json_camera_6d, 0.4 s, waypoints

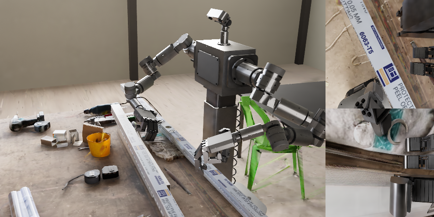R -83 155 2042, -6 96 26, 5 -25 97, 34, tips -59 -68 135, -68 -112 134, -42 -126 130, -6 -90 63. L 223 235 1576, 25 84 47, -88 41 -26, 70, tips -58 73 136, -71 149 129, -51 179 130, -11 105 32. Camera 861, 0 -94 -34
{"right": {"position": [-0.083, 0.155, 2.042], "rotation": [-0.997, -0.073, 0.037, 0.055, -0.252, 0.966], "gripper": 0.034, "thumb": [-0.059, -0.068, 0.135], "index": [-0.068, -0.112, 0.134], "middle": [-0.042, -0.126, 0.130], "ring": [-0.006, -0.090, 0.063]}, "left": {"position": [0.223, 0.235, 1.576], "rotation": [0.411, 0.348, -0.843, -0.876, 0.406, -0.260], "gripper": 0.070, "thumb": [-0.058, 0.073, 0.136], "index": [-0.071, 0.149, 0.129], "middle": [-0.051, 0.179, 0.130], "ring": [-0.011, 0.105, 0.032]}}

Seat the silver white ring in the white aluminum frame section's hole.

{"right": {"position": [-0.083, 0.153, 2.040], "rotation": [-0.997, -0.074, 0.036, 0.053, -0.248, 0.967], "gripper": 0.052, "thumb": [-0.059, -0.065, 0.138], "index": [-0.071, -0.119, 0.138], "middle": [-0.047, -0.138, 0.137], "ring": [-0.006, -0.090, 0.063]}, "left": {"position": [0.223, 0.236, 1.576], "rotation": [0.411, 0.348, -0.843, -0.876, 0.407, -0.260], "gripper": 0.073, "thumb": [-0.058, 0.073, 0.135], "index": [-0.071, 0.149, 0.128], "middle": [-0.051, 0.179, 0.130], "ring": [-0.011, 0.105, 0.033]}}
